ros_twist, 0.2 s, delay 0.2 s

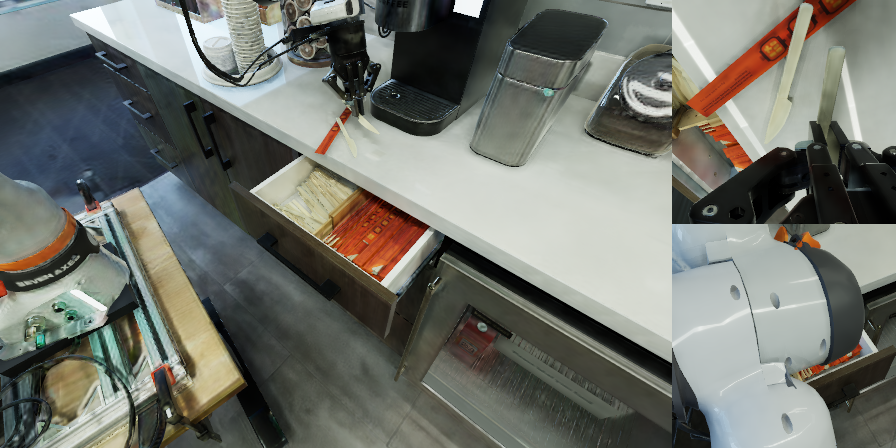R 614 -31 64, -5 -34 -94, 99 -16 0, 9. Camera 190 -531 451, 38 53 -76, 80 -60 -2

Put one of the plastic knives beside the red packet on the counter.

twist: {linear: {x: -0.001, y: 0.002, z: -0.002}, angular: {x: 0.00, y: -0.01, z: 0.02}}
gripper: {position: 0.000}
